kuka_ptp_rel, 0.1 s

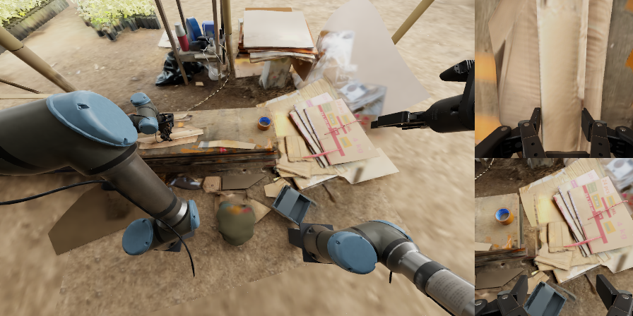R joints -73 -53 -112 -79 84 15, 365 -432 428, 47 0 -88, 0 -100 -1, 88. L joints -63 -114 -110 -44 91 102, 557 506 27, 0 0 -100, -97 -26 0, 55. Camera 76 5 770, 42 5 -91, 6 -100 -2

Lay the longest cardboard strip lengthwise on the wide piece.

L: PTP_REL {A1 0.00, A2 -0.14, A3 -0.10, A4 0.23, A5 0.00, A6 0.01}
L: GRIP(15.2)
